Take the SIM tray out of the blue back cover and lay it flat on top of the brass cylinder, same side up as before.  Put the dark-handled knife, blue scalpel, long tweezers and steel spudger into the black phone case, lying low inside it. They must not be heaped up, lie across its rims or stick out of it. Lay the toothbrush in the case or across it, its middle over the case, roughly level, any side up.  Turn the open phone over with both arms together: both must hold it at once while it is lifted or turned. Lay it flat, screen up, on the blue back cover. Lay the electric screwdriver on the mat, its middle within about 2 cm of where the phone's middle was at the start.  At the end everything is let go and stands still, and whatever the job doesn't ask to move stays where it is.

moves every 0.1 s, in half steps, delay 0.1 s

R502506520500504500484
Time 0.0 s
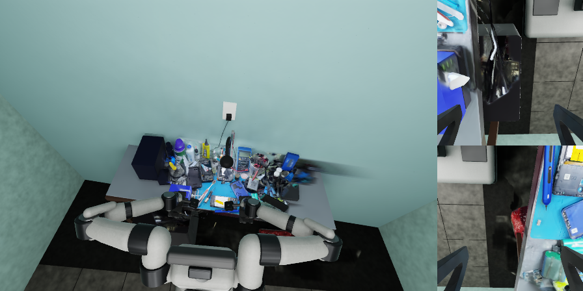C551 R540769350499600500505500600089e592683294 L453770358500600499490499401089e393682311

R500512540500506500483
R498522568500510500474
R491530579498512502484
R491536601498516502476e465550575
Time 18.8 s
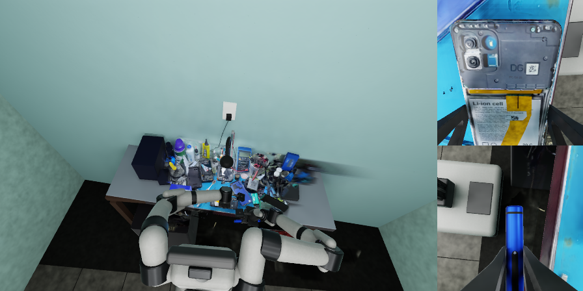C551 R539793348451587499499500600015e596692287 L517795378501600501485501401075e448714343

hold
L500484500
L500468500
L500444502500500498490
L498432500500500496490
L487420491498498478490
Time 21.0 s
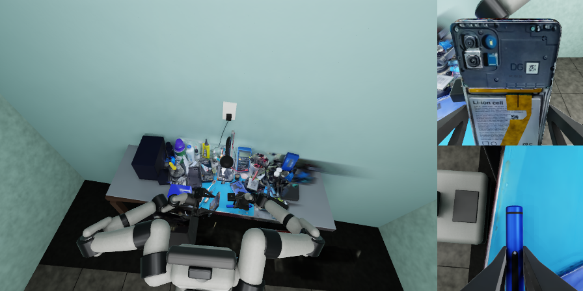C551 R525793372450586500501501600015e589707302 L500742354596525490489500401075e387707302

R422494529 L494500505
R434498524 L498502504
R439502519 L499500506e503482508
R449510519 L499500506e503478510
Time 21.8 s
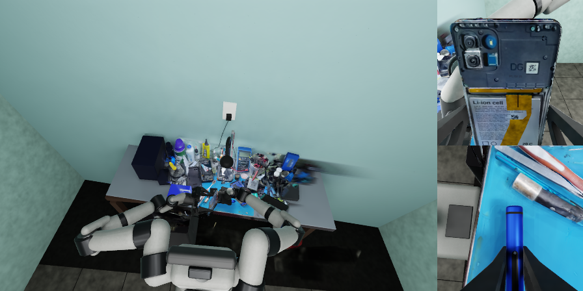C551 R505796379450586499500500600015e579717313 L499741354597523492492500400075e386703303

R498522500 Le505478510
R496508504 Le505480510
R498502504 L499494506
R500500504
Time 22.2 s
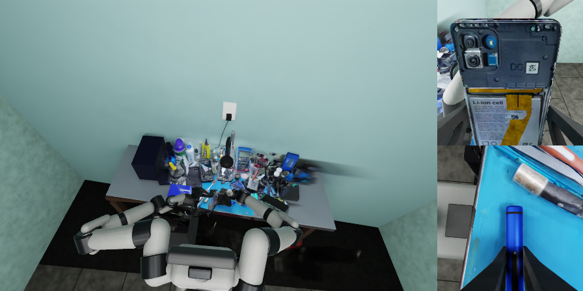C551 R505800379450587499500501600015e578719313 L498743355597523492492500400075e387701304

R500500504 L503504492
R500500504 L503502494
R500500504
hold
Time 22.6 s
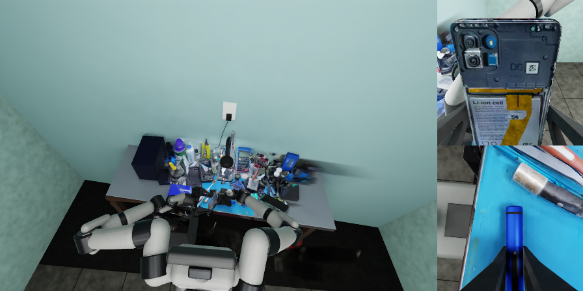C551 R505800379450587499500501600015e578719313 L499742354597523492492499400075e387700304

hold
hold
hold
hold
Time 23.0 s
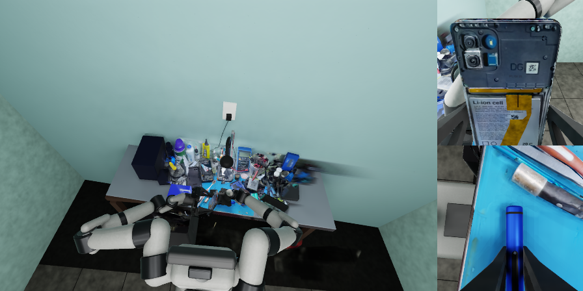C551 R505800379450587499500500600015e578719313 L499742354597523492492500400075e387700304

R500500500500502500518
R500500500500502500518
R500500500500500500514
hold
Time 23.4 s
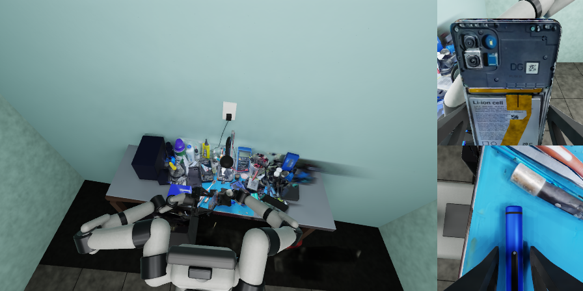C551 R505800379450587500500500600030e578719313 L499742354597523492492500400075e387700304

hold
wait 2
R506482497
R512466497
R529444485500504504500
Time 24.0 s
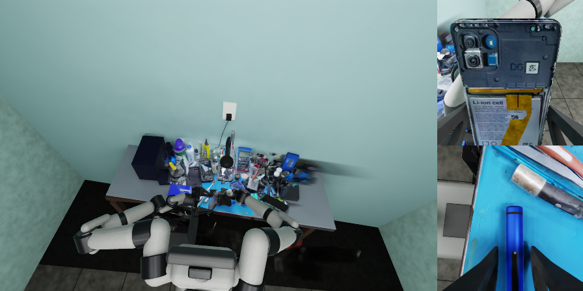C551 R505799379450587500500500600031e579718312 L499742354597523492492500400075e387700304

R540428474499506506500
R556418457499510512508
R562414446501512516508
R557422437503512530517
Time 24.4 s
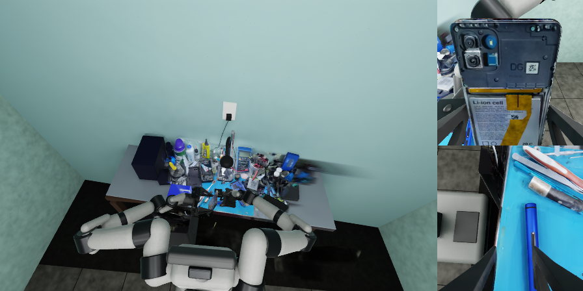C551 R510784371443582501503501600036e587709304 L499742354597523492492500400075e387700304

R549428437504512542513
R536458451500508550519
R519478468501504552513
R504488482501502556520
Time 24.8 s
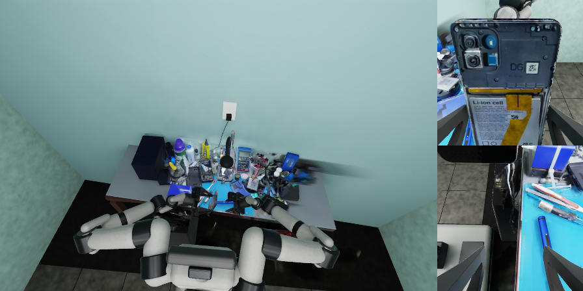C551 R516769361419559507508498600058e596698290 L499742354597523492492500400075e387700304

R502490480501502556514
R500490482501502556519
R494486482501498558513
R493484485503498558510
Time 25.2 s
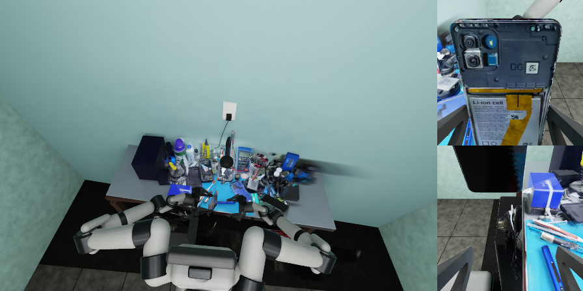C551 R516766358403522509509500600083e595707287 L499742354597523492492500400075e387700304

R493484485503500558500
R491484485503500558500
R491484487505500558500
R485484489505500556500
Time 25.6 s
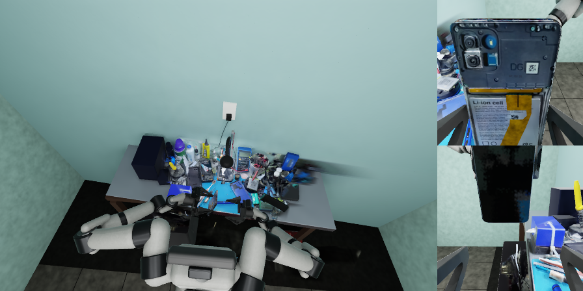C551 R515762355402481508508500600089e590723285 L499742354597523492492500400075e387700304

R479484492505500552500
R467484495504500546500
R460486500503502538500
R460488504502500528500
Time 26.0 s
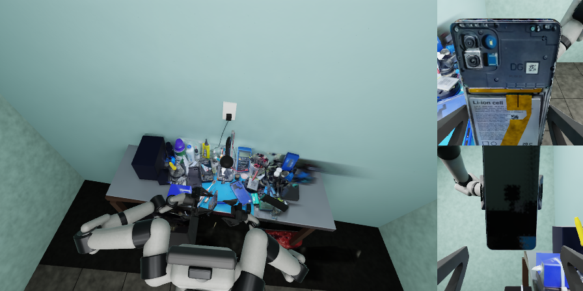C551 R510759354414449507508501600089e581739284 L499742354597523492492500400075e387700304

R466490505502500522500
R484494505503500512500
R496498500
R504502502
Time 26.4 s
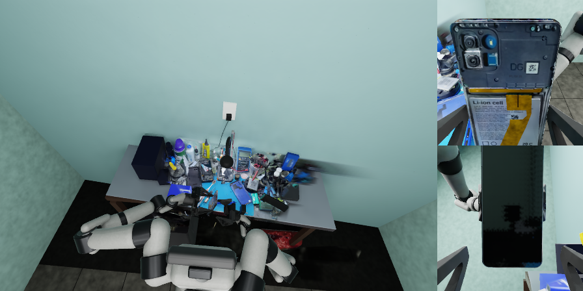C551 R503757354421439506508500600089e574746284 L499742354597523492492500400075e387700304

R504502502
R504500502
hold
hold
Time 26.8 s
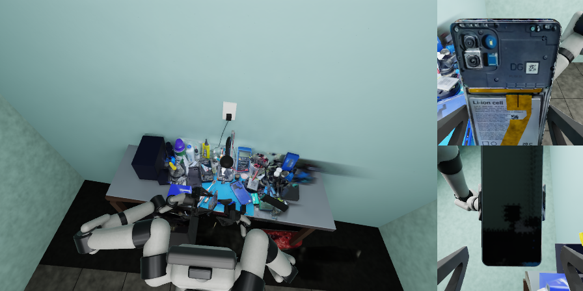C551 R504758354421439506508500600089e574746284 L499742354597523492492500400075e387700304

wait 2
R492492499
R482482496
R474474498498502500500
R465470495
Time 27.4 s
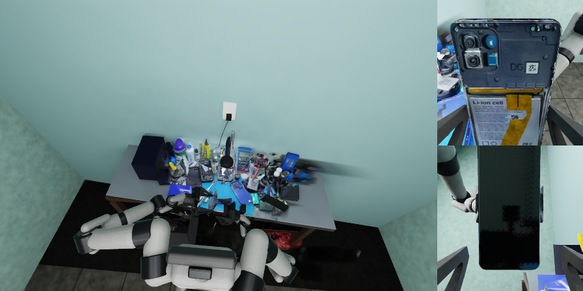C551 R502756354422438508509501600089e574746284 L499742354597523492492500400075e387700304

R470474501 Le505484508
R474476502 Le505480508
R480482504 L501494506
R482486502 L502492502
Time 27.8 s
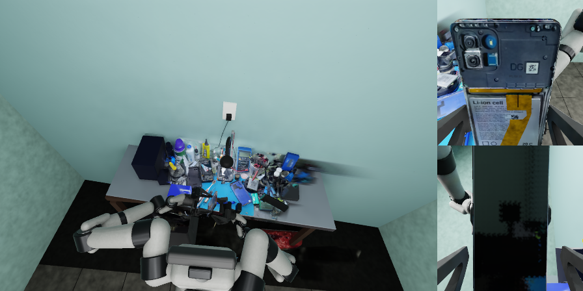C551 R497752354422438508509502600089e575745284 L498743354597524492492499400075e387698305

R490492501 L502500496
R492492499 L502500496
R494494501500498500474
R494494501500498498474
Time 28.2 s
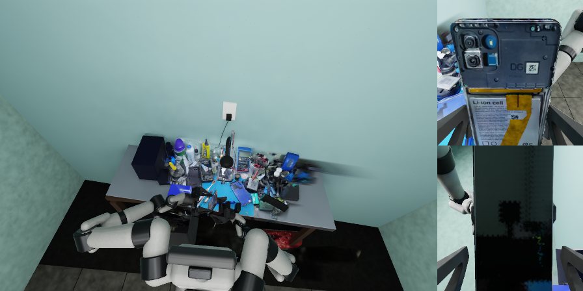C551 R496751355422439508510501600083e575745285 L498742354597524492492500400075e387698305

R496496500500500498486
R496496500500500500489
R496496500500500500489
R496498498500500500489
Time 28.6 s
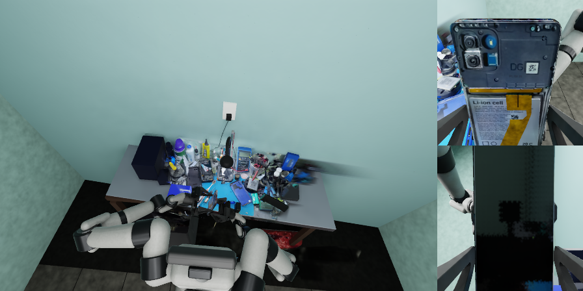C551 R496751355421439508509501600075e575744285 L498742355597524493492500400075e387697305

R498498500500500496490 L500502498497502494490
R500498500499500490490 L500500498497500490490
R504498498498500480490 L502498498498500480490e507518505
R506500497498500472490 L502502498498500472490e508530505
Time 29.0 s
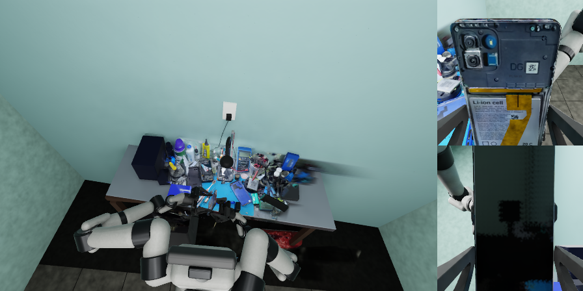C551 R496751354418443508510501600075e577742285 L498742355598519492492500400075e388699305

R510502501495500464490 L502500500497502464490
R510498501496500460490 L502498502496500460490
R512500499496500454490 L504500498496500454490
R514498499496500454490 L504500498494500452490
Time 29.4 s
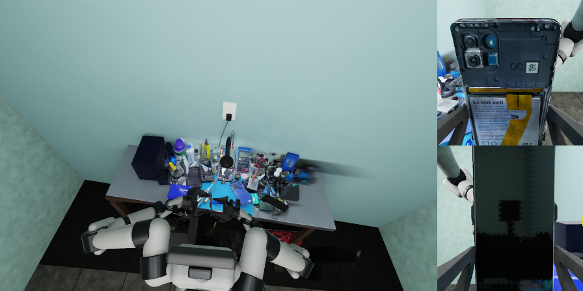C551 R498751354405470510510501600075e588727287 L497742355599489492492500400075e390711305

R514496501496500456490 L504498498494500454490
R512494501496500458490 L506498497496502456490
R510494501497500462490 L506496495499502462490
R508494499499500468490 L506496495497500466490
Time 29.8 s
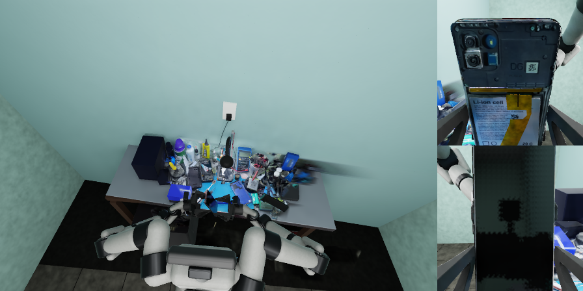C551 R500751354401497510510502600075e594712287 L497743355593463493492498400075e395725304

R504494500498500480490 L506496495498502476490
R502496500499500488490 L506496495499502484490
R500494500 L504494496501502492490
R498496500 L504492496
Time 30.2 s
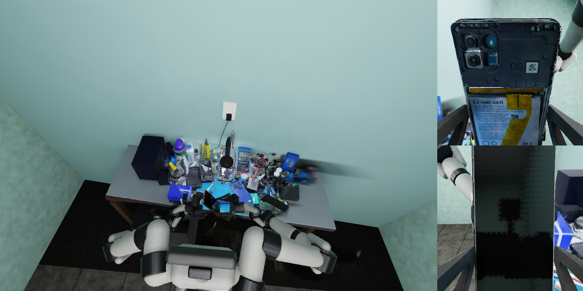C551 R501751354401511509510502600075e596704287 L497743355587451494492498400075e399733302

L504494498
R498498500 L504494498
R498496500 L504494496
R498498498 L504494496
R498498498 L504494498
R498496498 L502494498
R498496498 L504494498
R498498498 L504494496
R496498498 L504494496
R496498500 L502494498
R498498498 L502494498
R498498498 L504496496
R498498500 L504496496502502498516
R498498500 L504494496502502498516
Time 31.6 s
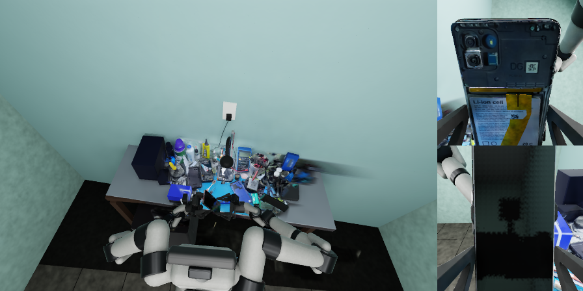C551 R501751354401511510510501600075e596703287 L497743355587450494492499400076e400733302

L502496496500502498512
L498504498
L498506500
L498504500
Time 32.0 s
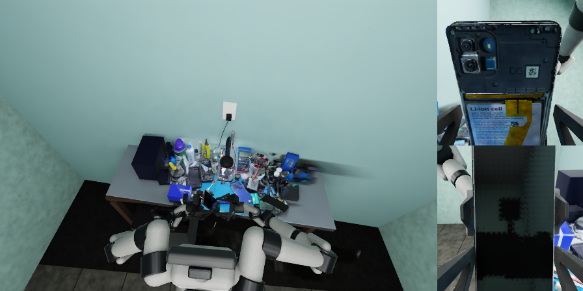C551 R501750354401511509510502600075e596703287 L498741354586449493491500400089e400734302

L498504500
L482512502
L466522503
L442532507501502512500
L425542511502506524500
R510506505499504490490 L427532513506514542500
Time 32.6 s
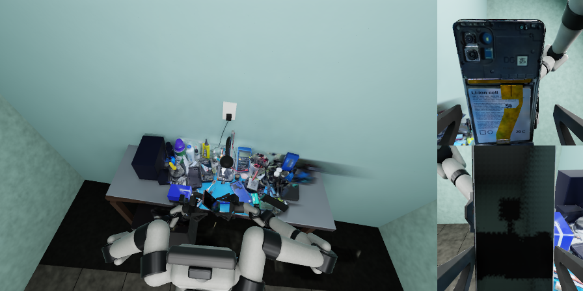C551 R501750354401511509510502600075e596703287 L491745354587452490488500401089e398731301

R521512510498510482490 L439520513509518551500
R538518517497514470490 L447506515515522557500
R550526520497518462490 L453504510517524557500
R561532527494522452490 L453504508519522555500
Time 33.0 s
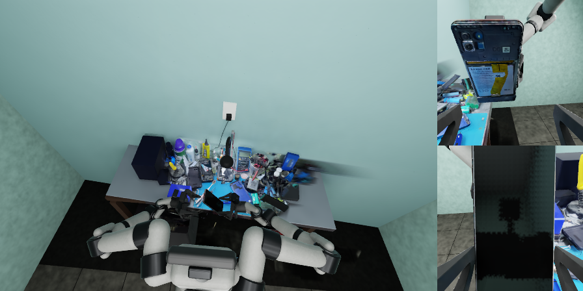C551 R505754357405525516518502598075e596698286 L479751356596485476476499403089e390714304

R569534528489524447490 L451504508519522555500
R569534534487528449490 L459506508521526552500
R570536538488532451490 L465508509525528550500
R562542545484538457490 L477510508526532544500
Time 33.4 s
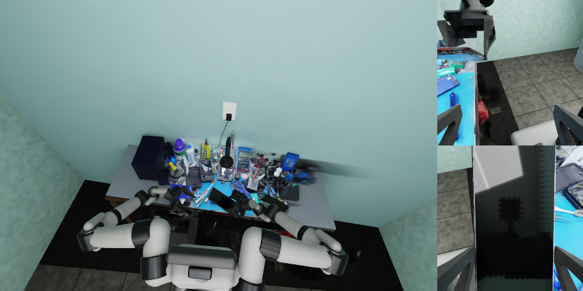C551 R519763363424559529537502593075e597688285 L471753356588524460459500409089e388701307

R555542553483542465490 L485514507526536542500
R541540557486544475490e488528545 L495516508527538538500
R537542559486544479490e484534552 L507514507527542532500
R537538557484542481490 L509514509531542529500
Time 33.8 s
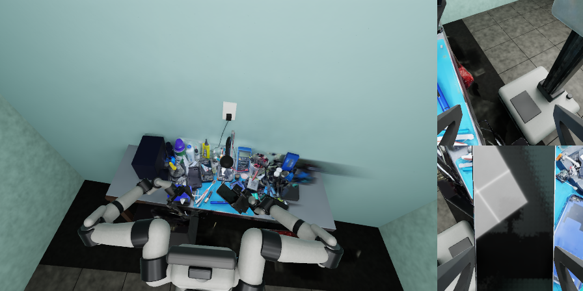C551 R531773372452579538563501577075e595692291 L466758357563556447437499423089e390699311

R529534554487540485490 L509514511533542527500
R527530552487536487490 L507514509534542525500
R528532546485532489490 L507516507536542521500e523482530
R526536540487528491490 L507514507538544519500e521472528
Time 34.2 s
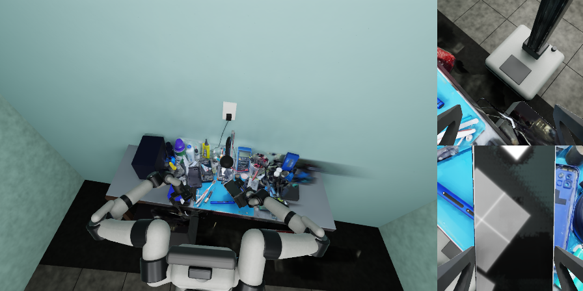C551 R538782381473588539583500556075e591700300 L466762357533578447417498445089e394701316

R525540536489524493490 L508512517542542516500
R520544524494514497490 L508510519541538512500
R517546515496508500490 L513512509539540507500
R515540507 L512514503530534503500e509474509
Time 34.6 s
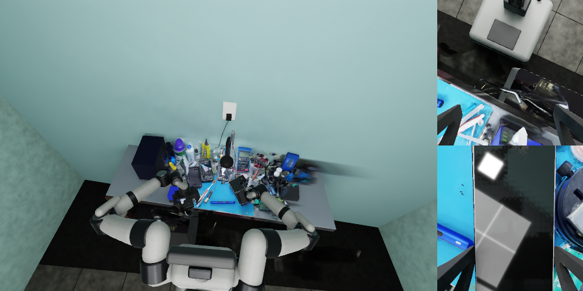C551 R544790387483592536590499544075e587707306 L466766360508593465404498471089e396698320

R511532509 L510512503526528502500e509468507
R505522508 L505500514524520502500
R501518508 L505498516518514500500
R501508506 L508498503508508497500
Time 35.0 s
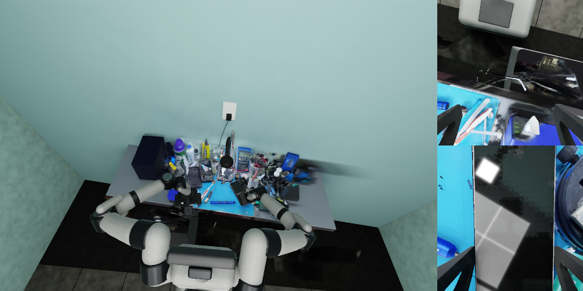C551 R546796388483592536590500543075e586710307 L467769360500598480401498488089e397695321

R500502504 L504498502
L504496502
L504498502
L504498502
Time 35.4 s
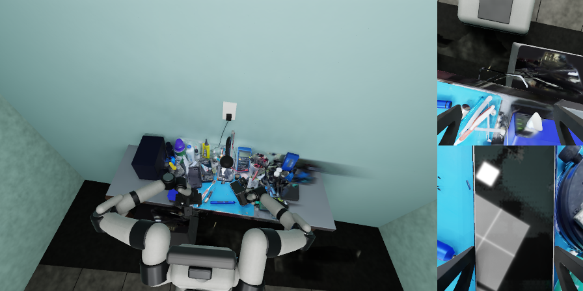C551 R546797388483592536590500543075e585711307 L467769360500598481400498490089e397695321

L504498502
L504498502
hold
hold
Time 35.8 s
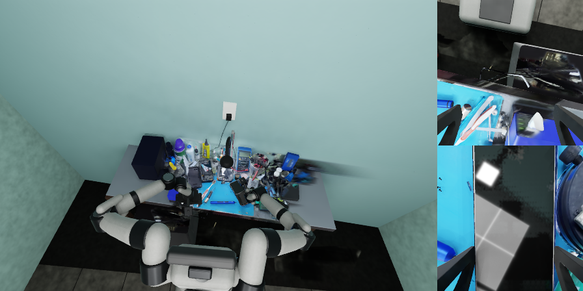C551 R546797388482592536590500543075e585711307 L467769360501598482400499490089e397695321

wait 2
R500500500500500500514
R500500500500500500510
R500500500500500500507
hold
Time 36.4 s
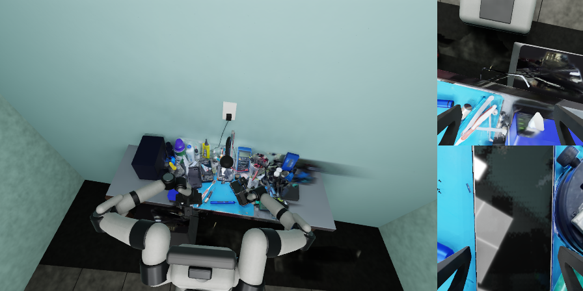C551 R546797389482591536590500543084e585711307 L467769361501598482400499490089e397695321

hold
hold
R495484494 L507506507504508504486
R491464493 L514510517509514507485
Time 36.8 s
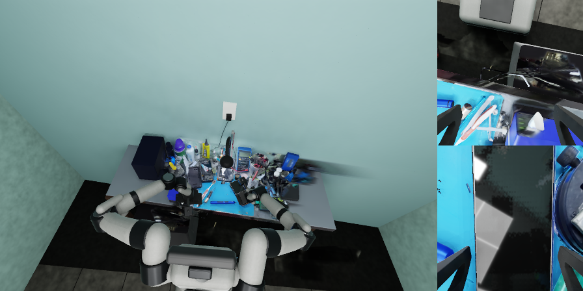C551 R546797389482591536590500543084e586710307 L468769361501598483400499491086e398695321

R507450467496494496500 L528518526513524511477
R521440448495490494500 L529526534515530515486e546510544
R545444420491486493500 L542532538520538516478e559508551
R553452399487482493500 L551526552525544516485
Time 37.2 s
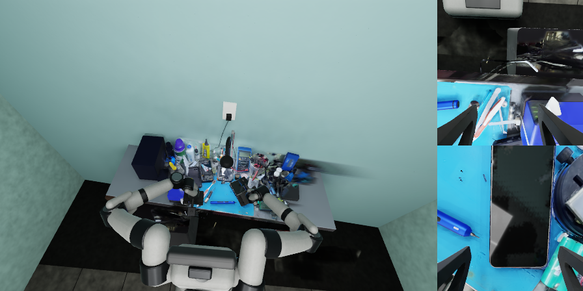C551 R547787382481592534588500548084e590703302 L472774366490599493401490509055e404699327

R559454400489484491500 L559526555529546511477
R560454410491484489500 L555530551527546512486
R547462424493486491500 L548538542523542508490e555514529
R538468434493490493500 L549540534520540504500e548514524
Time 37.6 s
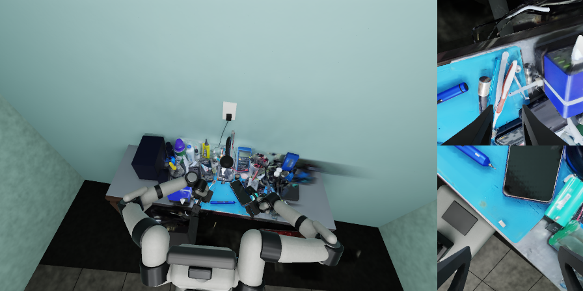C551 R556779362482595524581501559084e595686290 L482779378482597519410477537027e416704335

R528476451495492494500 L537540531518532504500
R523480466498494496500 L531544527514524503500
R511486483 L515552507504512502500
R505492493 L506546495
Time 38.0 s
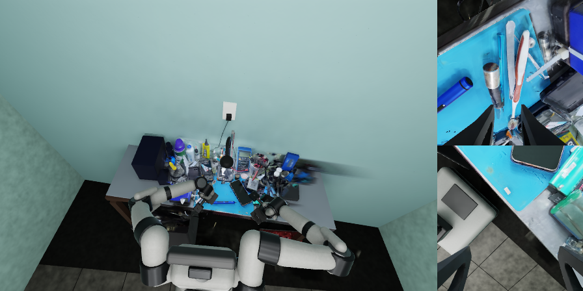C551 R561775353484597520578500563084e595678283 L488787384485593534421468552025e423708338

R498496498 L502526496
L502512496
L502504498
L502504500
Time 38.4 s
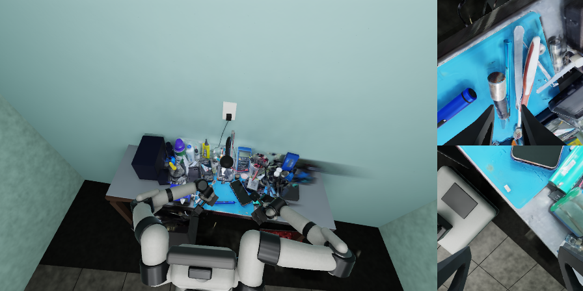C551 R561774353484597519578500563084e595677282 L489791384485593534421468553025e424711338

L502504500
L502504498
L500504498
hold
hold
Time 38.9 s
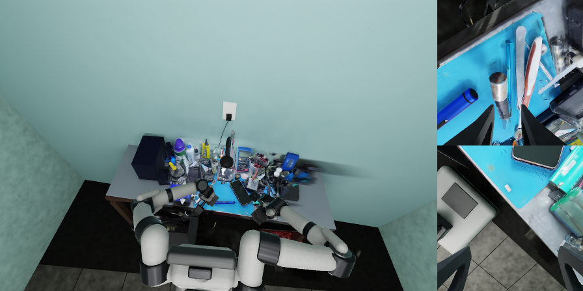C551 R561774352484597519577500563084e595677282 L489791384485593534421468553025e424712338

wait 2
L500516500500500500505
L500530498500500500505
L502536496
L502532498
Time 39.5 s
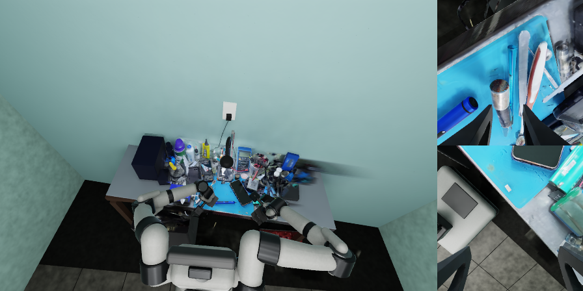C551 R561774352484597519577500563084e595677282 L488795384485593534421468553029e425714337

L504524500
L502518500
L502508500502500498480
L502504500502500498480
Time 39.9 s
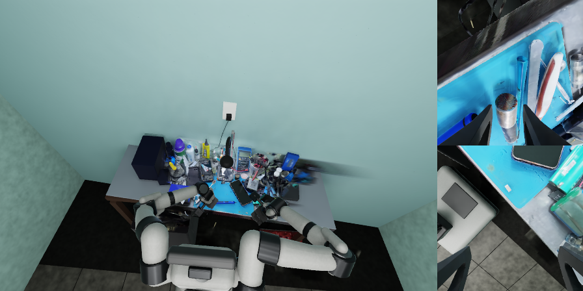C551 R561774352484597519577500563084e595677282 L489799384485593534421468553024e426716337

L502504496500500500489
L499504494498500500491
L499504494498500500492
L499504494500500500492
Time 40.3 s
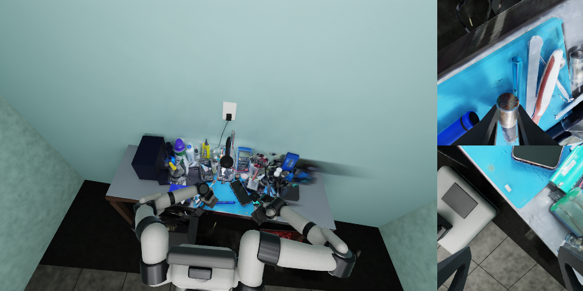C551 R561774352484597519577500563084e595677282 L489799384485593535421468552018e426716337

L501494494
L499486494
L502470498
L499456506
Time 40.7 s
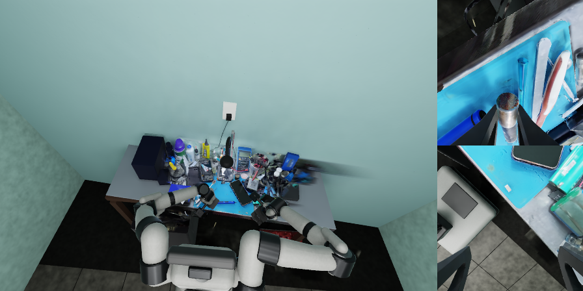C551 R561774352484597519577500563084e595677282 L490799382486593533421469553018e426716337

L493454513
L493458513
L495472510
L495484510
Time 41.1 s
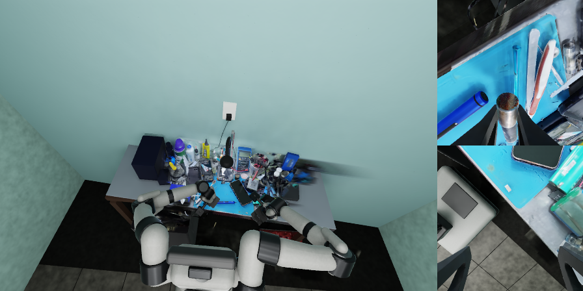C551 R561774352484597519577500563084e595677282 L491792382487593533421470553018e424713338

L493490509
L495490508
L495490508
L497490508
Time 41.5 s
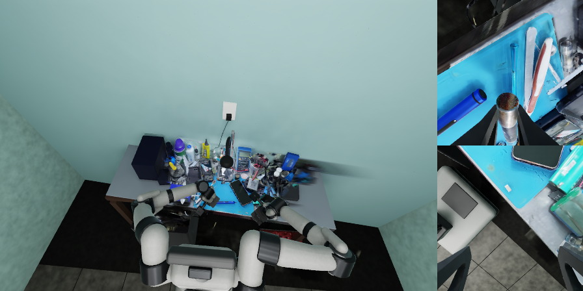C551 R561774352484597519577500563084e595677282 L490792382486593534421469553018e424712338

L496494504
L498496502
L498496502
hold
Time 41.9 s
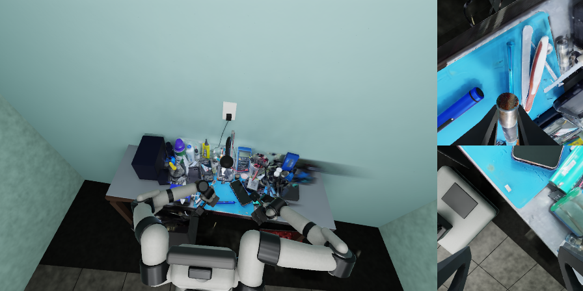C551 R561774352484597519577500563084e595677282 L490791383486593534421468553018e424712338

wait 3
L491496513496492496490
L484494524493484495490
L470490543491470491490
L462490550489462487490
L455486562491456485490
